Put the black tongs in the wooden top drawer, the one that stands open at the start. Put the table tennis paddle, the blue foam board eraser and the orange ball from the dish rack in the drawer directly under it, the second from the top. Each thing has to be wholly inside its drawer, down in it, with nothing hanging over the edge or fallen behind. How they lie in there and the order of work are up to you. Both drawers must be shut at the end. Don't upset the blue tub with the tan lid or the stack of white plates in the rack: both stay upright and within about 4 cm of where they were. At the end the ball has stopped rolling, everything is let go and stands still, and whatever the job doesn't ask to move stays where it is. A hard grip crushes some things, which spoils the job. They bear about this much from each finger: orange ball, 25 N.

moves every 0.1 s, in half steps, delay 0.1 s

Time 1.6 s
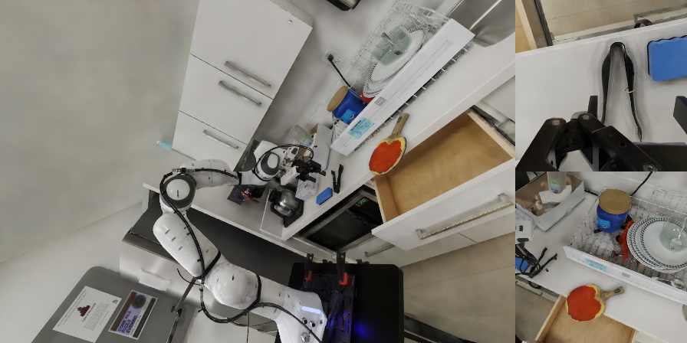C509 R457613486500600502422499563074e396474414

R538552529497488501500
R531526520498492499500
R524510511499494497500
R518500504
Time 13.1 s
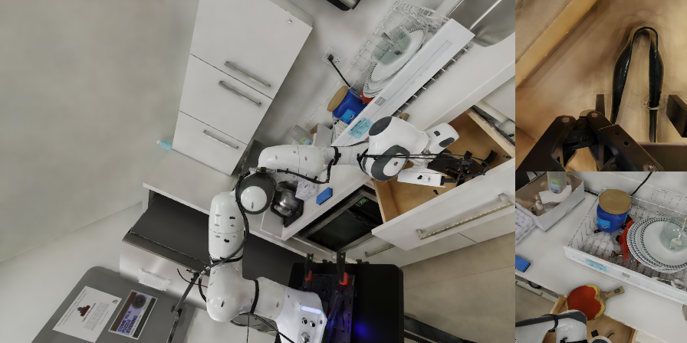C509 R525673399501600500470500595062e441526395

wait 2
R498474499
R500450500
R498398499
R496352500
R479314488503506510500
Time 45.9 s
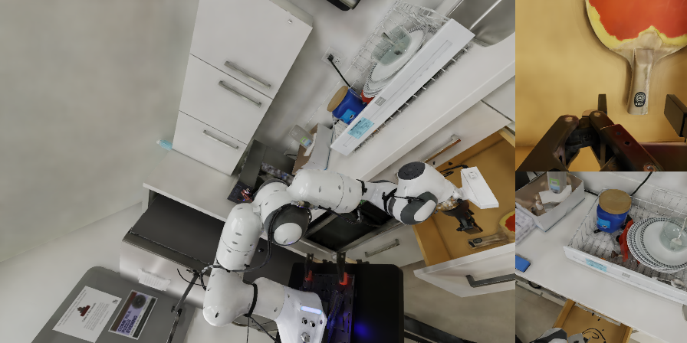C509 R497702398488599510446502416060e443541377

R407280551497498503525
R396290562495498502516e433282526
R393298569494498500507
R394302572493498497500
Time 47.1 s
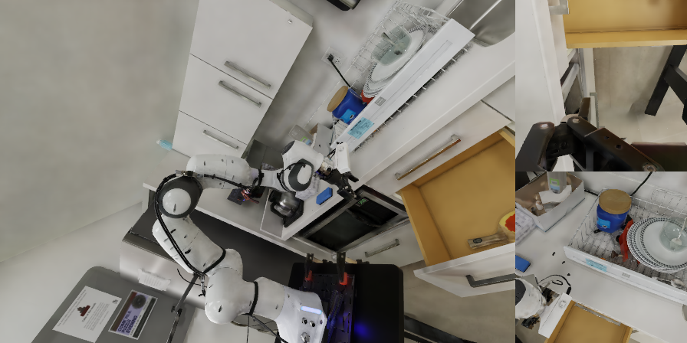C509 R469628441494600507449503414087e411476392

R352432605493502497500
R351452607491502497500
R357466609491502497500
R366474613491502497500
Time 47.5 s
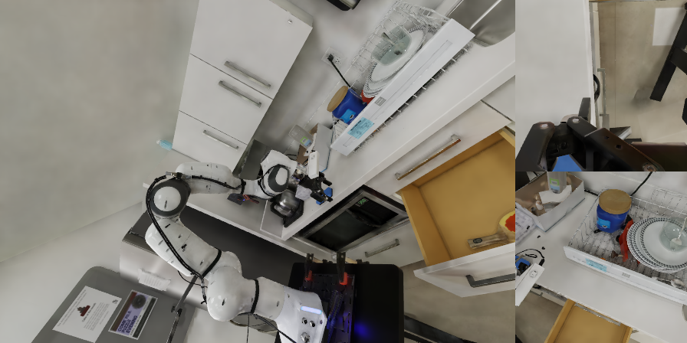C509 R449619462496600505450503413087e398470399

R403488613491502495500
R436498615491502495500
R478510605491502497500
R507522596492502499500
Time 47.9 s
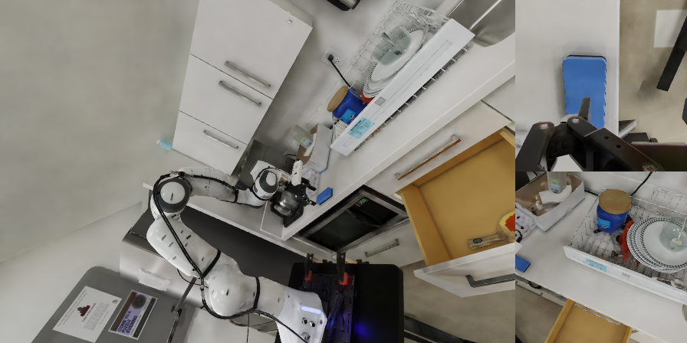C509 R432617482500600503451503413087e395470407

R521528570494502500500
R525528548493502502500
R519522522493502502500
R514512507494502500500
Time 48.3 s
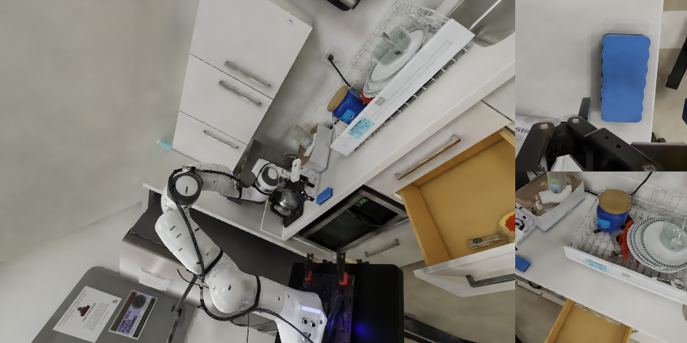C509 R433620494500600503450503413087e399475413

R509504499494502500500
R505498493494502500500
R503496491494500500500
R502496490494500500500
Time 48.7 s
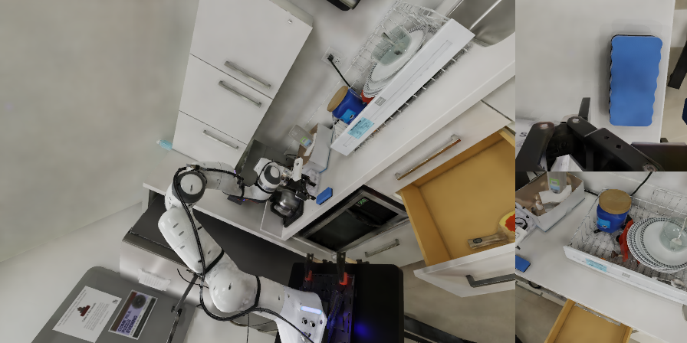C509 R434621495500600502450502413087e401477415

R501496492
R500496494
R500496496
R500496496
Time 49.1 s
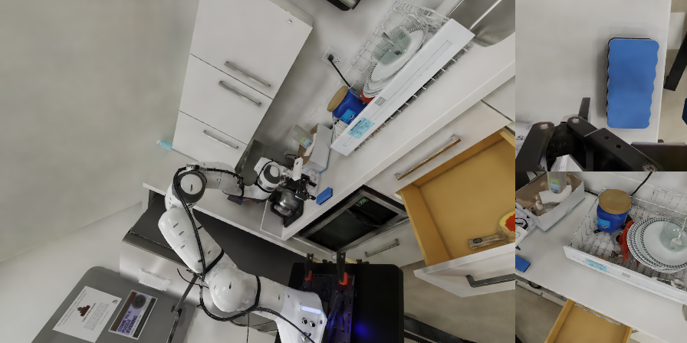C509 R434621495500600500450500413087e400477415

R500496496
R499496497
R499496497
R499496497
R499496497
R497496497
R497498497
R497500497
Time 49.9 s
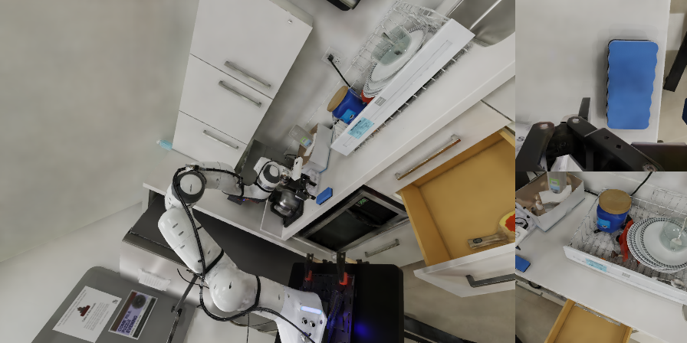C509 R435621495500600500450500413087e400477415

R497500497
R497500497
R501520503
R506540507
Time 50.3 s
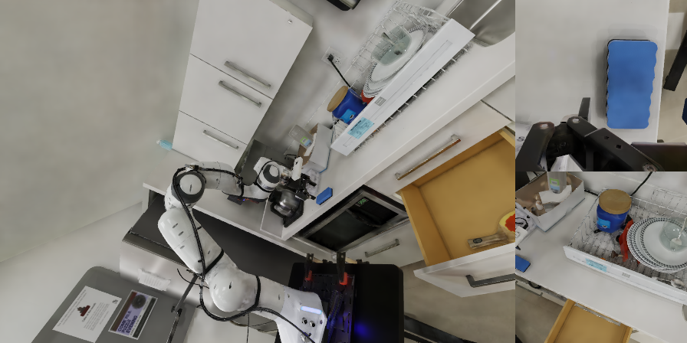C509 R435621494500600500450500414087e400477415

R507556509
R508572514500502500500
R510574519
R512570526
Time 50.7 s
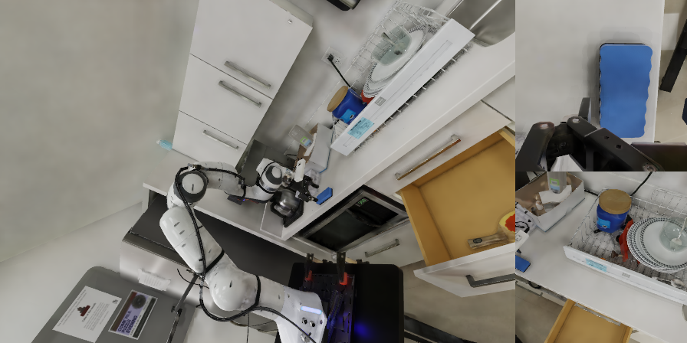C509 R434626492499600497449497414087e401478417

R512554526507498498500
R511538523507498498500
R509526521506498496500
R508520518506498496500
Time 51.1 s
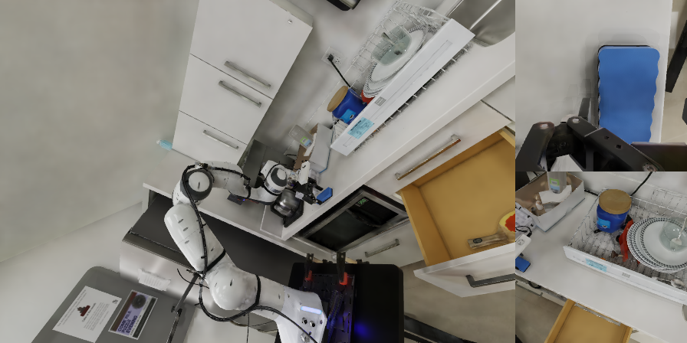C509 R434631492499600497449497414087e404481419

R507518515506498496460
R504518512505498498460
R504518512505500498460
R504518512505500498460
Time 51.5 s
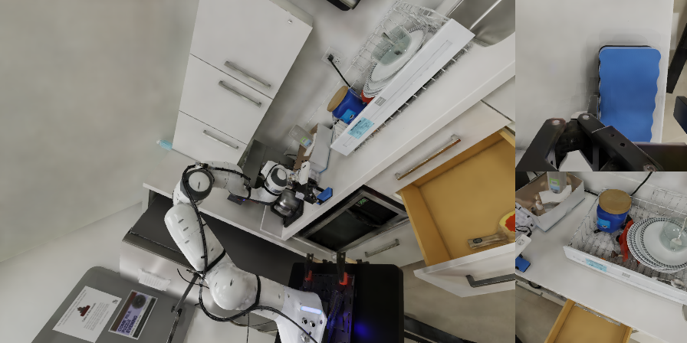C509 R434631492499600497449497414069e404481419

R504518512505500498460
R504518512505498498460
R504518512505498498460
R504518512505498498460
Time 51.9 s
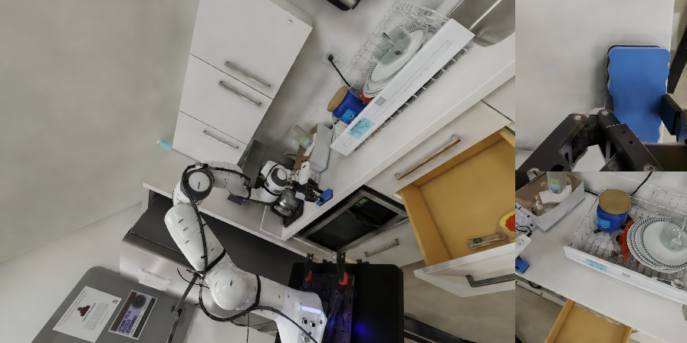C509 R434631493500600498449498414048e404481419

R503516510504500500460
R503516510504500500460
R503516510
R501516509
